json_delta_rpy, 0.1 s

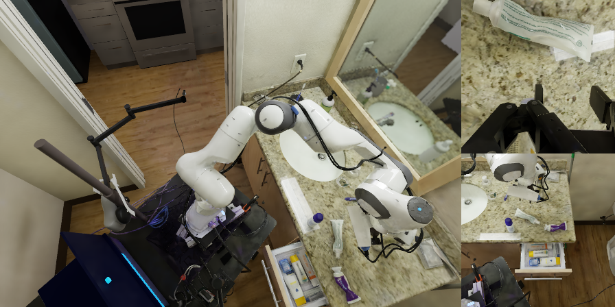R 547 314 98, -3 11 -99, -69 71 10, 54. Camera 296 -186 996, -35 39 -85, 74 67 0

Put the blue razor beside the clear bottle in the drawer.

{"arm": {"position": {"x": 0.2, "y": 8.0, "z": 0.4}, "rotation": {"roll": 0.1, "pitch": 0.2, "yaw": -0.3}, "grip": 0.60}}
